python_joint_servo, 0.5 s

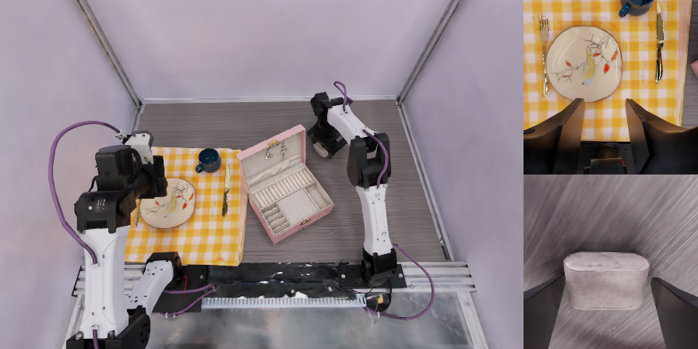R joints 13 139 120 -63 18 65, 480 -211 22, 19 -28 -94, -79 -61 2, 86. L joints 2 48 73 -68 1 1, 195 309 284, 74 0 -68, 0 -100 0, 40. Camera -168 20 947, 50 1 -87, 0 -100 -1
right.servo_j([0.235, 2.428, 2.097, -1.101, 0.322, 1.127])
right.gripper.move(0.086)
left.servo_j([0.028, 0.840, 1.280, -1.181, 0.025, 0.018])
left.gripper.move(0.040)

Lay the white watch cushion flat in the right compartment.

right.servo_j([0.236, 2.443, 2.111, -1.098, 0.346, 1.131])
right.gripper.move(0.087)
